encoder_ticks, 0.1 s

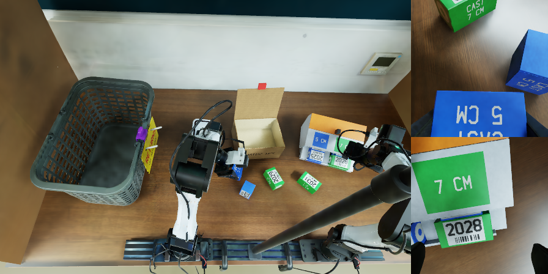R joints -26 81 53 -33 0 2, 313 -400 139, 45 -21 -87, -43 -90 0, 89. L joints -16 112 64 -41 44 88, 288 51 52, -18 -68 -71, -97 22 3, 57. Camera -119 211 940, 54 -3 -84, 0 -100 4
1751,2973,2655,1674,2049,2070,89,1870,3324,2774,1584,2553,3050,57

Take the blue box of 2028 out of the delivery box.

1751,2973,2655,1674,2049,2070,89,1870,3303,2777,1580,2553,3050,51
